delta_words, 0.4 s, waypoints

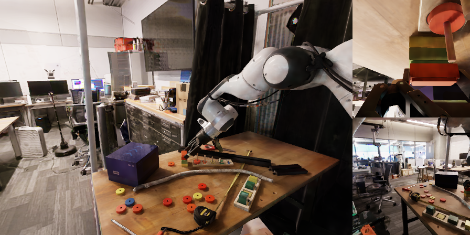R 39 429 864, -70 72 2, -3 0 -100, 64. Camera 487, -1 25 97, 100 3 0

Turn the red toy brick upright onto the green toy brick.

R right 1 down 18 away 1 cw 1 close 40
